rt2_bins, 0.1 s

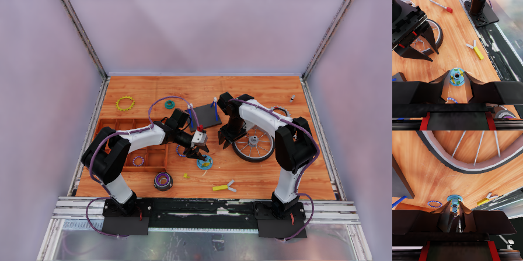R 260 -90 79, -6 4 -100, -81 -58 2, 24. L 206 -8 91, -28 -86 -42, -95 31 -1, 38. Camera -181 8 936, 51 3 -86, 2 -100 -2

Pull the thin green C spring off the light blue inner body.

0 128 128 128 128 128 128 186 128 128 126 128 128 128 149
